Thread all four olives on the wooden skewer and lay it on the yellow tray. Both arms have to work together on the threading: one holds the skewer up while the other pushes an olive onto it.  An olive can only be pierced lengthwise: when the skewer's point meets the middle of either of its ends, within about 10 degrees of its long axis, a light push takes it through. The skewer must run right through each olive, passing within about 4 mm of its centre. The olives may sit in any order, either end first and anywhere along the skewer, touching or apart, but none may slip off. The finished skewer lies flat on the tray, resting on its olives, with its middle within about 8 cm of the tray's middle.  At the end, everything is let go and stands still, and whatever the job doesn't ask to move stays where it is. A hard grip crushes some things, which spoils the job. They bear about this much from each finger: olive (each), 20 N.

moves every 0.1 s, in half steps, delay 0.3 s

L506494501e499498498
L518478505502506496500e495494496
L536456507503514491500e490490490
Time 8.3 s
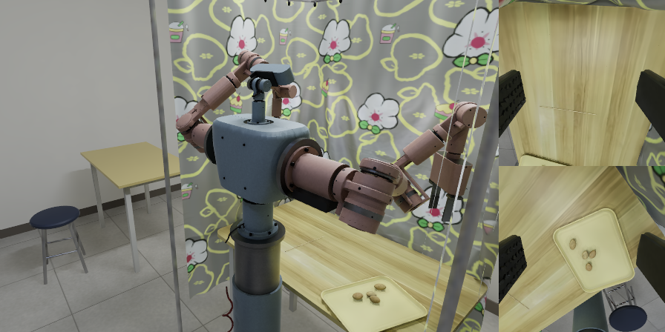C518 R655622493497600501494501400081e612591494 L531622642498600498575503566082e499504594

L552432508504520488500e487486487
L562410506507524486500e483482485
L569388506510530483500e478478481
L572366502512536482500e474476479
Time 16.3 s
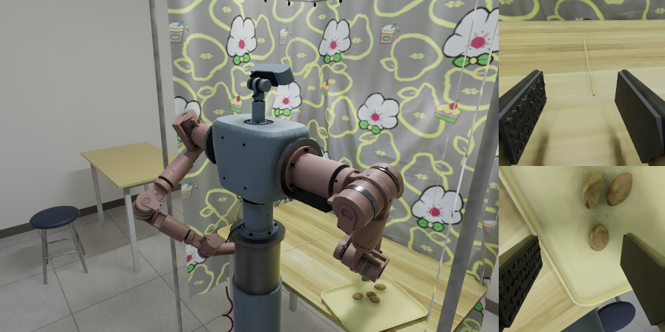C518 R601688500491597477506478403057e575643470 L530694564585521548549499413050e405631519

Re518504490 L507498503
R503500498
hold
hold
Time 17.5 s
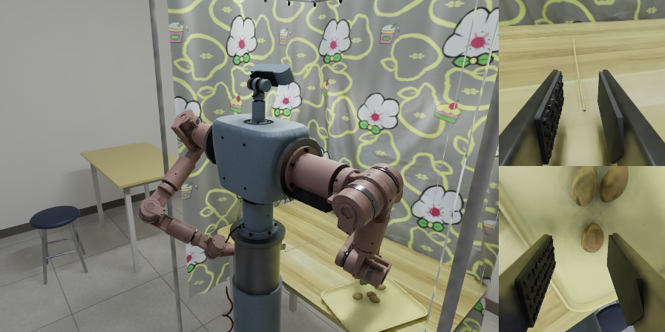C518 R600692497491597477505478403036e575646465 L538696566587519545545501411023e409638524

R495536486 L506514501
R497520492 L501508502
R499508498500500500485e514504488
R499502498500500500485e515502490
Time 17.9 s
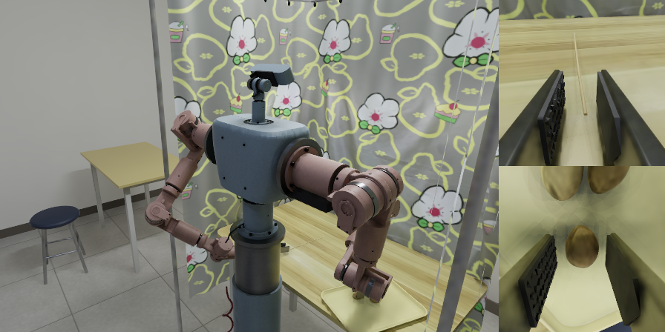C518 R597702491491597477502477403035e573651456 L542701568587519546546501411022e413642528

R501502497500498500493
hold
hold
hold
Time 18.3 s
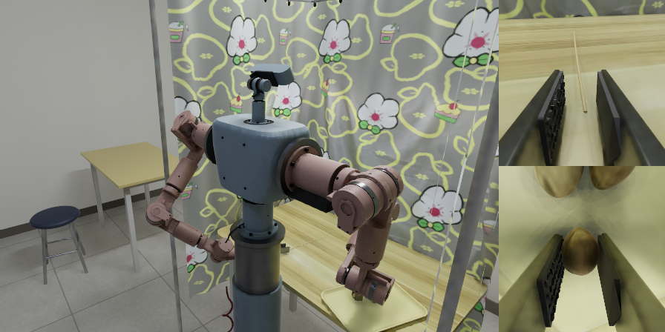C518 R596704491491597478502478403022e573652454 L542702568587519546546501411022e413643529

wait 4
L500502500
L500506500
L500506500
L500504500
L500504500e496510522
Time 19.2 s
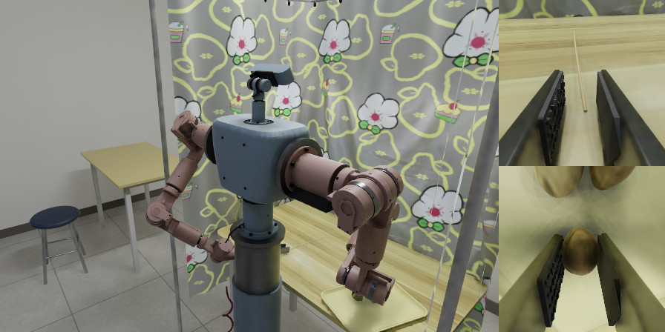C518 R596704491491597478502478402022e573652454 L542702568587519546546501411022e414643529

L500500500
L500500500
hold
hold
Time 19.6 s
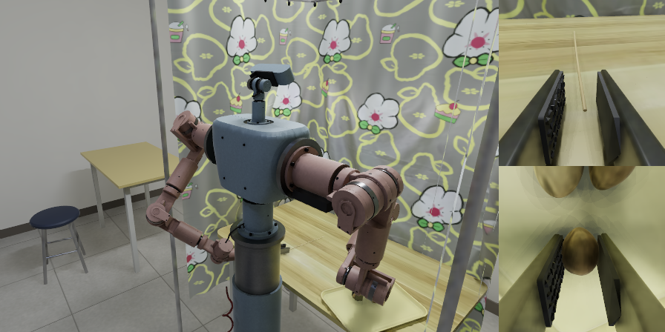C518 R596704491491597478502478402022e573652454 L542702568587519546547500411022e413644531

hold
hold
L498500501
L497500502
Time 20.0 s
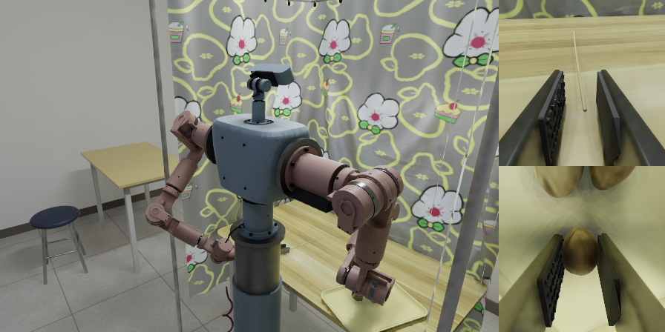C518 R596704491491597478502478402022e573652454 L542702568587519545546500411022e413644532

L492500506500496500500
L488500511
L487500513500494500500e495504513
L489500512500492500500e497506514
L499500506
L507500500
L515500497
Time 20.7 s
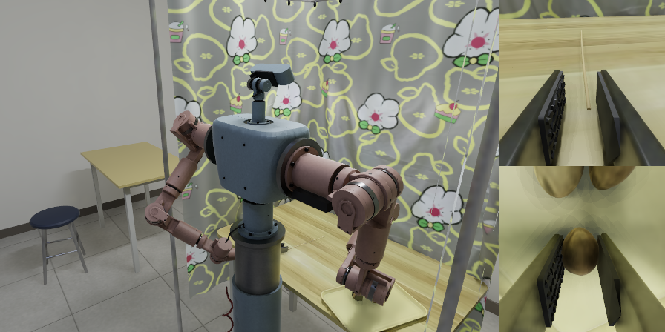C518 R596704491491597478502478402022e573652454 L540702570585519549550500414022e413645533

L519500496
L500500500
L500500500
L500504500
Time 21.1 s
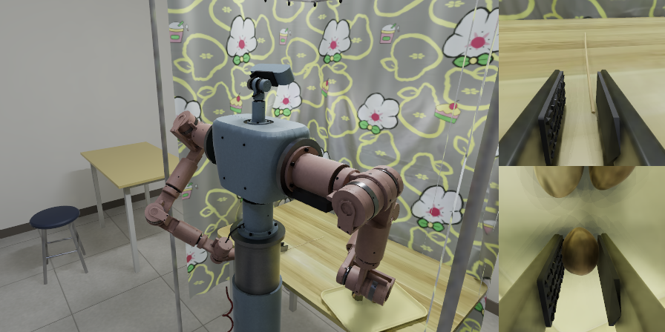C518 R596704491491597478502478402022e573652454 L540702570585518550551500414022e413645533

L494500502
hold
hold
hold
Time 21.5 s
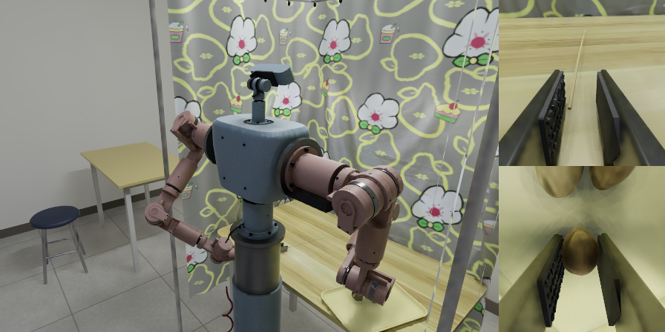C518 R596704491491597478502478402022e573652454 L540702570585519550551501414021e413645532

L502498503502502499500
L505498507502506499500
L505500511500510500500
L505502514500512500500
L502502511500506500500
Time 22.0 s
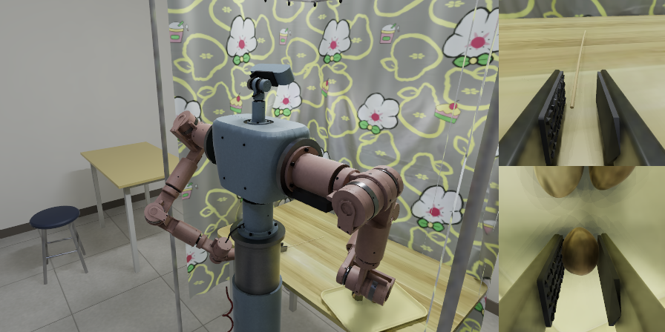C518 R596704491491597478502478402022e573652454 L539702571585519549550501413021e412645534

L502502506
Le497506517
Le497506517
hold
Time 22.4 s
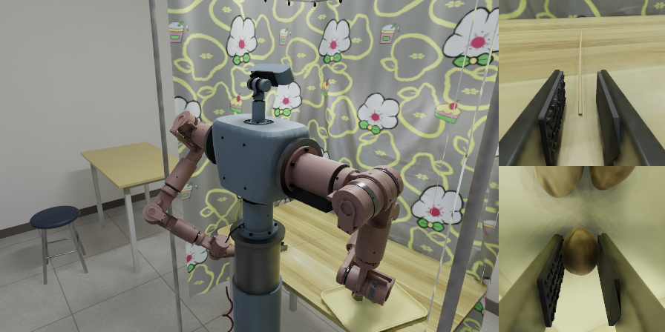C518 R596704491491597478502478402022e573652454 L540702573588518544545500411021e410646538

hold
hold
hold
L499502498500502500478
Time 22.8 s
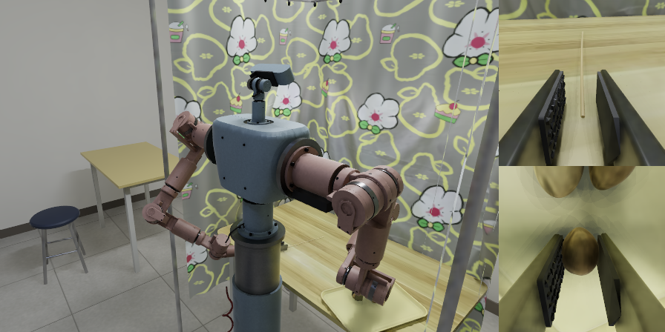C518 R596704491491597478502478402022e573652454 L540702573588518544545500411021e410646540

L500504500500502500478
hold
Re522500493
Re525502490
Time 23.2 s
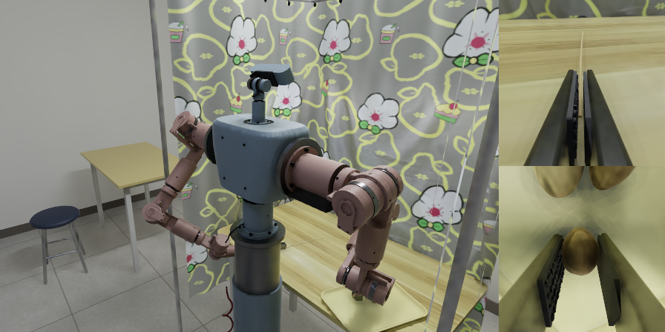C518 R596704491491597478502478402022e574652454 L540702573588518544545500411002e409647540

hold
L499496498
L499488498
Re523500491 L505482487500506500499
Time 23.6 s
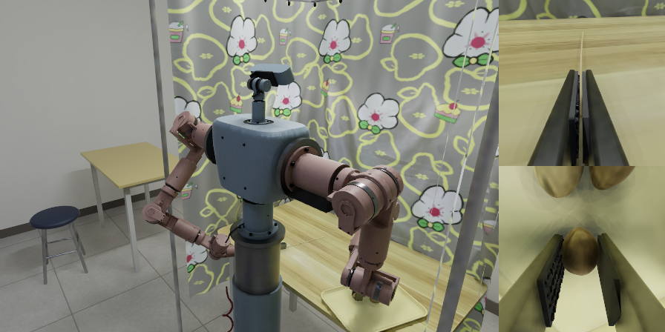C518 R596704491491597478503478403022e576652452 L540702573588518544544500410001e409647541

Re525500490 L512474475500514500499
R506490501500500500500 L524472450500526500499
R506482505501502502500 L533474431500536500499
R524476525507510500500 L539478418500544500499
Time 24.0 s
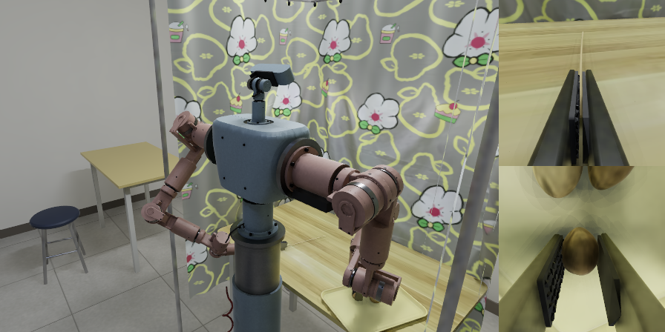C518 R596704491491597478502478403022e578652452 L542699571590518540540501408001e408646542

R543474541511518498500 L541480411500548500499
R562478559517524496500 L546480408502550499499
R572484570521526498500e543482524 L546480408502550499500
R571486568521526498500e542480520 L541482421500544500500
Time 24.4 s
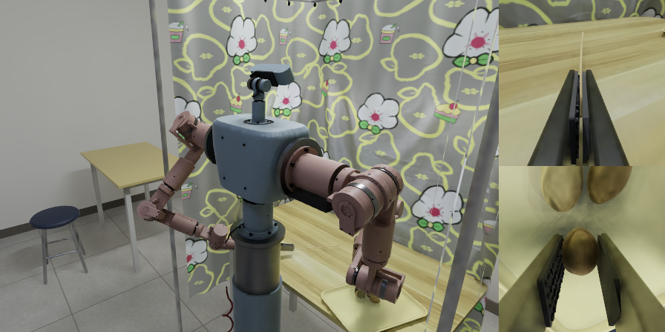C518 R601700495491598481495481402022e582650455 L549695554598519511511500401000e406648549

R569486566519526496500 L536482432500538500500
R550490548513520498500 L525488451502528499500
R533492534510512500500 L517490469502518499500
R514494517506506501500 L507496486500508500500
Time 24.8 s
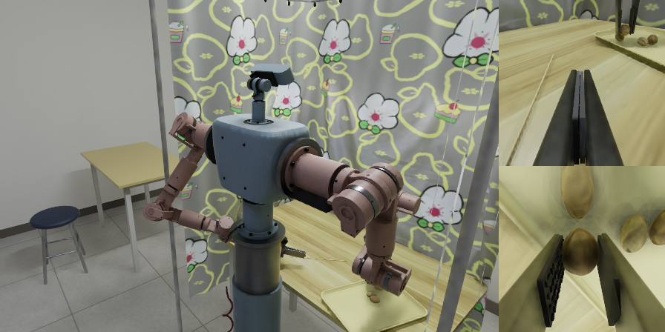C518 R616697509491600497476495403022e587647460 L558691536596519479478500402000e411652559

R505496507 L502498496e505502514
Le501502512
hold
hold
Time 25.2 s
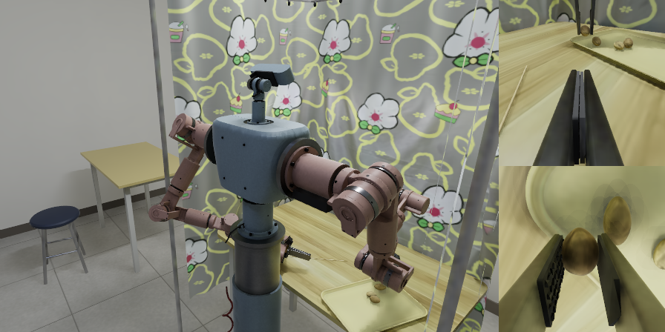C518 R621697513491600502471499404022e589645462 L560690533594519472472498404000e415654563

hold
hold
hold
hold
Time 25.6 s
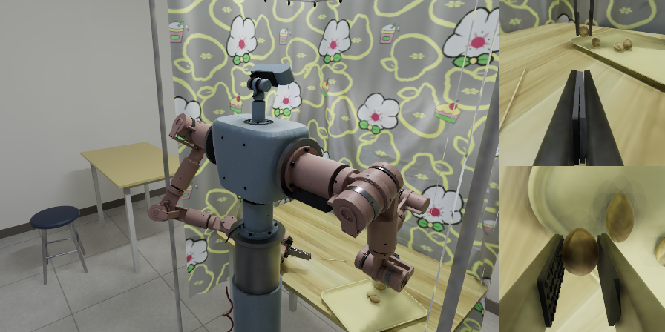C518 R620696513491600503470500404022e589645462 L560690532594519472471500404000e415654564

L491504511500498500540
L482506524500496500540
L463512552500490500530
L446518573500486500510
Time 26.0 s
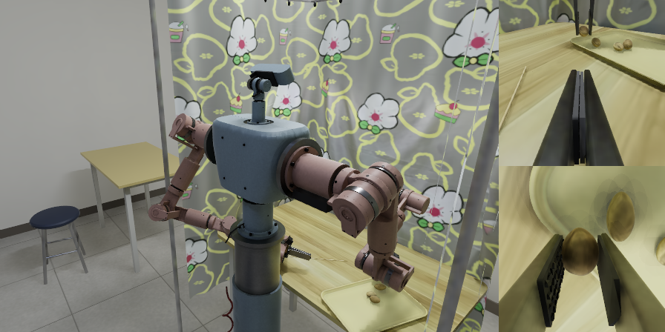C518 R620696513491600503470500404022e589645462 L560690533594519472471500404010e414654565

L437522582501484502500
L437520582501484502500
L455514558500490500500
L470512537500494500500
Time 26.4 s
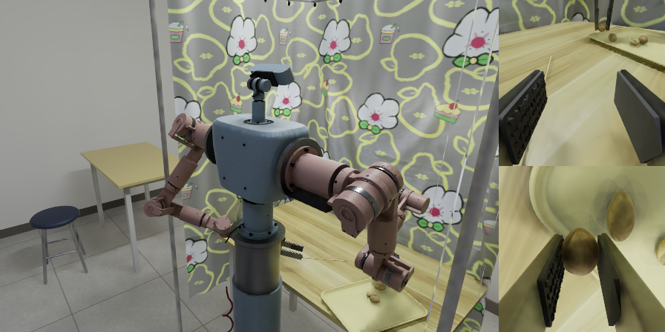C518 R620696513491600503470500404022e589645462 L551692547596518481480501402049e407651573

L486504519e488494501
L495502503e493498490
hold
hold
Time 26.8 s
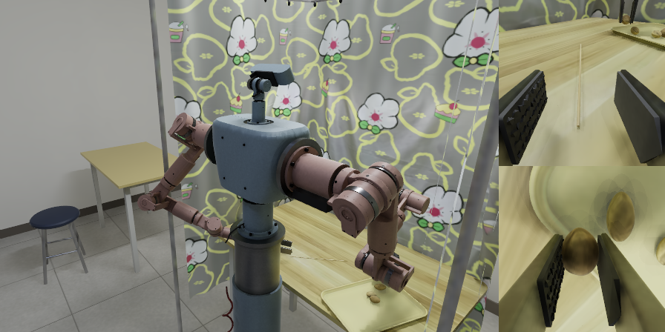C518 R620696513491600503470500404022e589645462 L544694556597518486486500401049e401647578

hold
Le499500496
L506502501e503502491
L511504502e508506483
L516506502502500499500e512508475
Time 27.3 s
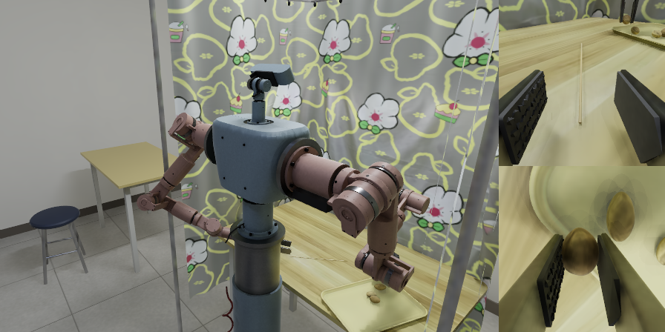C518 R620696513491600503470500404022e589645462 L544694556597518486486500401049e401647577

L517508500e515510473
L516510499e515508473
L515512497e514508474
L511510495501502502500e511506478
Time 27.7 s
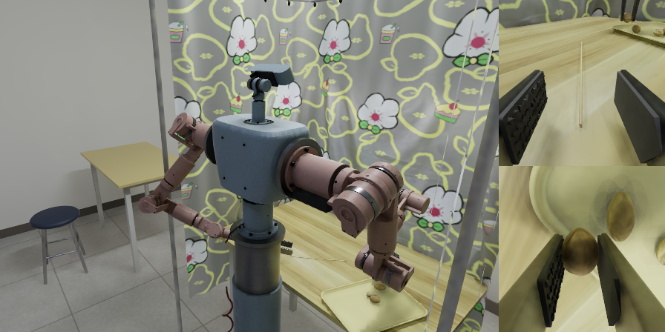C518 R620696513491600503470500404022e589645462 L546696556597518486486500401049e402648574

L508506497e507504486
Le503502493
hold
hold
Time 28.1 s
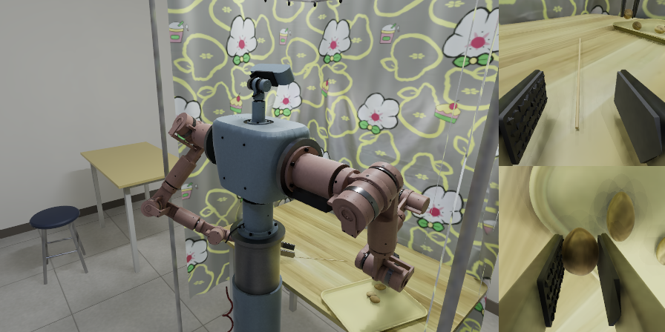C518 R620696513491600503470500404022e589645462 L548698555597519486485500401049e404650569

hold
hold
L500506500500500500470
L502512499500500500470
L502518499500500500488
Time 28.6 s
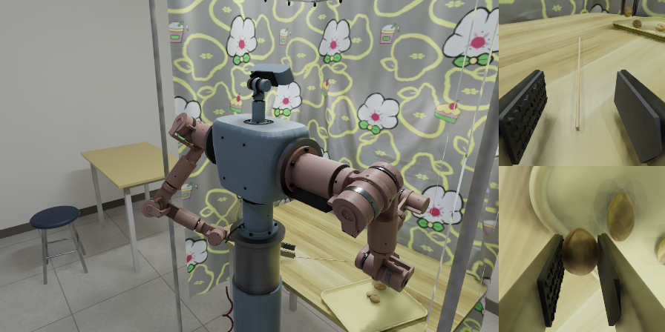C518 R620696513491600503470500404022e589645462 L548698555597519485485500401049e405650568

L503520501
L503514501
L501508502
hold
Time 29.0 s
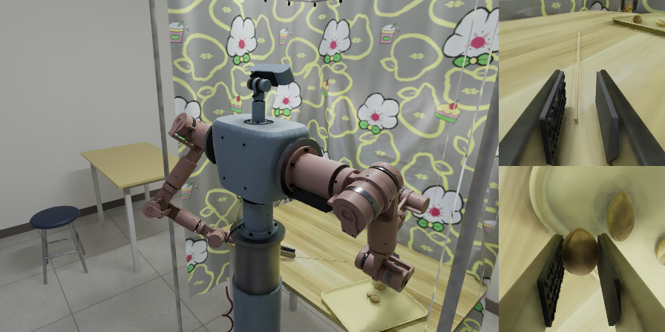C518 R620696513491600503470500404022e589645462 L548702555597520485485501401020e406650568

hold
hold
hold
L499502498500500500480
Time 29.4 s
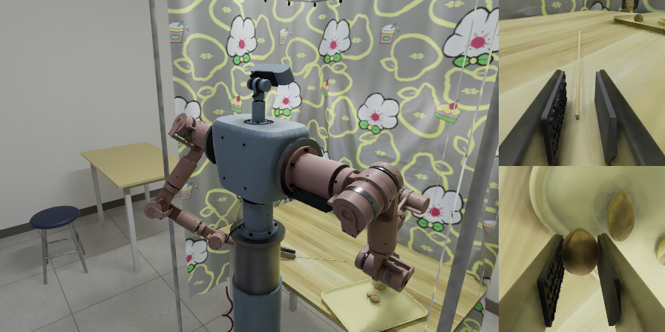C518 R620696513491600503470500404022e589645462 L549702555597519485485500401020e407651569

L499502498500500500480
hold
hold
hold
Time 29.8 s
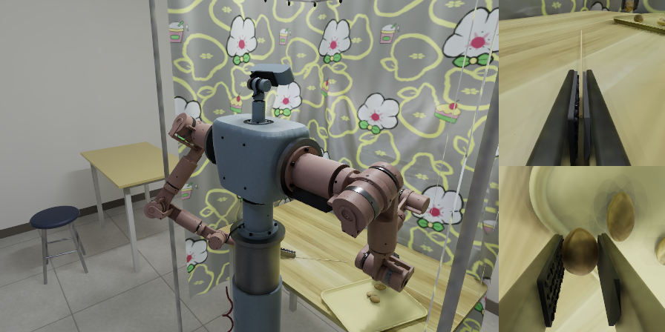C518 R620696513491600503470500404022e589645462 L549702555597519485485500401001e407651569

hold
L500500500
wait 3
L502492499
L502484499
L511472478500506500499
L523458460500510500499
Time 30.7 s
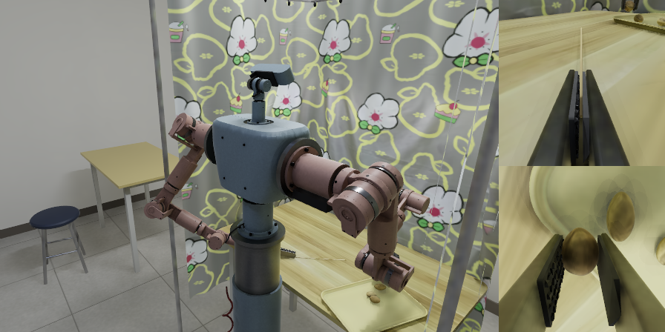C518 R620696513491600503470500404022e589645462 L549702555597519485485500401001e407651569

R498500511e511498498 L537454436500516500499
R494500523e512494504 L546456422499518498499
R495500525 L539466440501514497499
R494500526 L530474458501510497499
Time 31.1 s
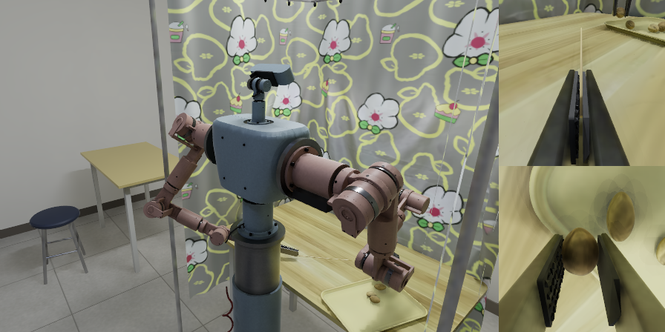C518 R620696514490599503470500405022e590645462 L552697549596520481480500402001e408651569

R497500517 L514488478
R500498507 L505494494
hold
hold
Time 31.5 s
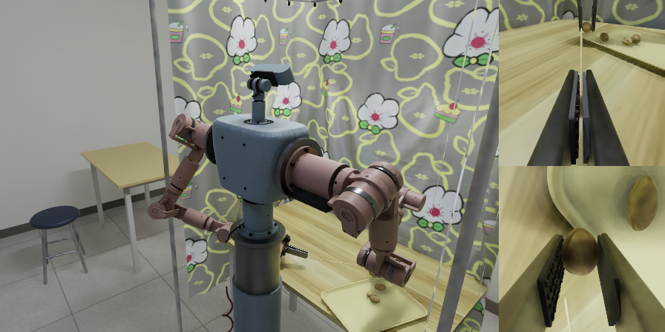C518 R619696519490599503471500404022e591643464 L559691538594519472471501404001e413654570

hold
R498494504499500496500
R497490507
R497488509499498496500
R497488509498500494500
R490492510
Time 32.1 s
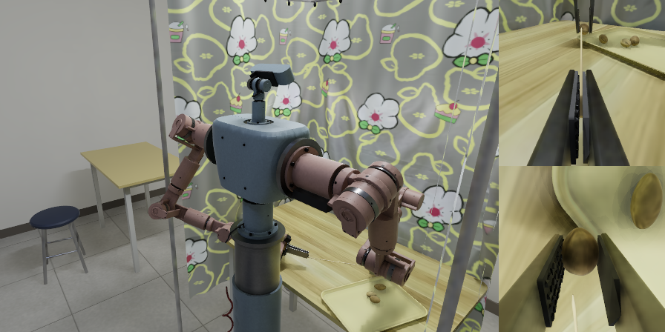C518 R619696519491600502471499404022e591643465 L559691538594519472471501404001e414654570

R483498507e508500494
R474500508e507502493
R471502507
R474502508
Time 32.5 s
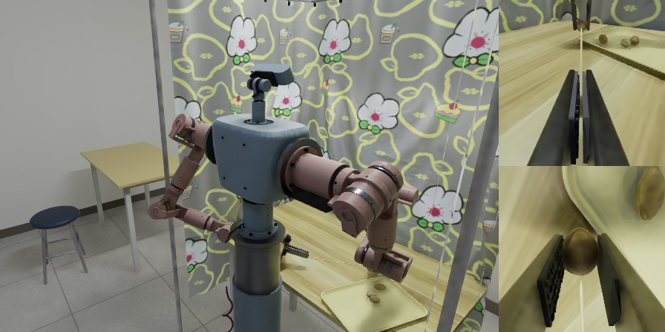C518 R616694521494600502470500405022e590642466 L559691538594519472471501404001e414654570

R478500507
R488500503
R496500501e508500497
Re509500496
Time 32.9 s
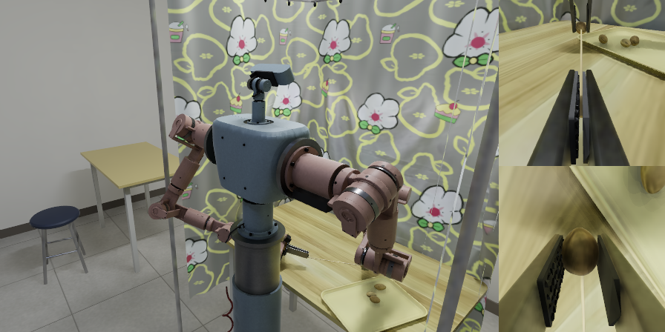C518 R612694523495600501471500404022e589643465 L559691538594519472471501404001e414654570

hold
hold
hold
R491502504
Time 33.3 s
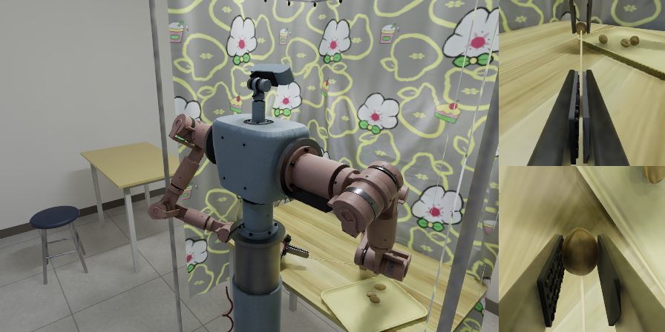C518 R611694523495600501470500404022e589643465 L559691538594519472471501404001e414654570

R480502506
R457502512
R440502519
R426502523e475500505
R424502523e479500505
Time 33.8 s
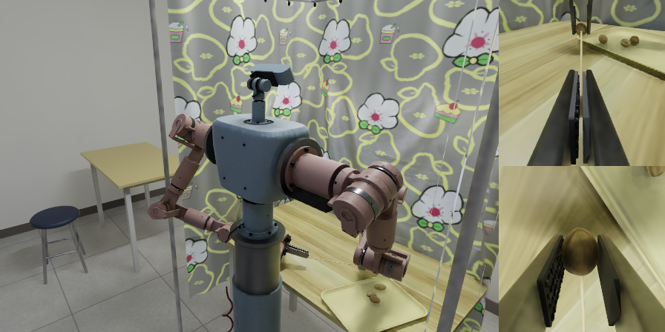C518 R608694523495600501470500405022e588643466 L559691538594519472471501404001e414654570

R424504523
R424504523
R424502523
R420502525e476494511
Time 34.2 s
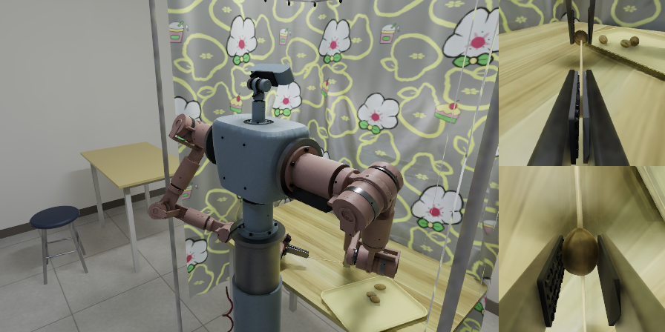C518 R594695528496600501470500405022e581643467 L559691538594519472471501404001e414654570

R426502523e485492510
R431502520
R448502516
R465502512
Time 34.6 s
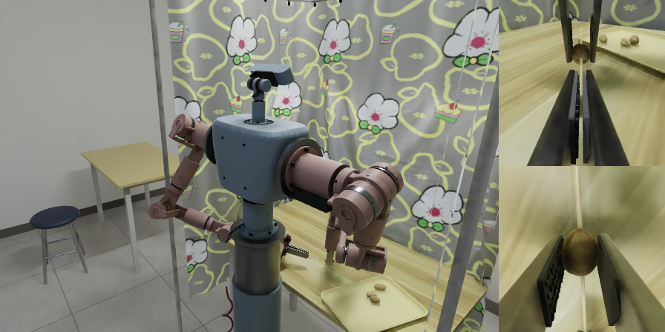C518 R577696533495600501470500405022e573643469 L559691538594520472471501404001e414654570

R485500506500500500522e524496503
R494500502500500500522e537496501
R512482499500498500508
R513466498
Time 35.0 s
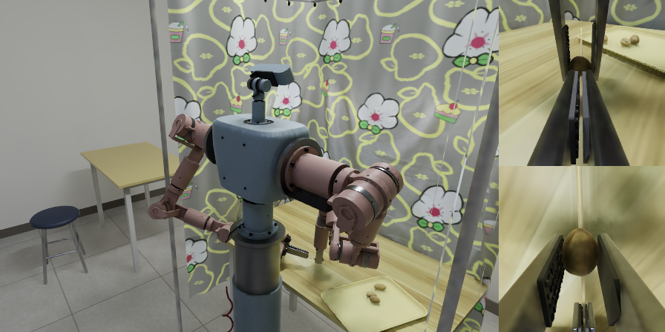C518 R569696536495600501470500405029e571641471 L559691538594520472471501404001e414654570

R512462497
R512460497e532486512
R507476500e529490507
R506494501
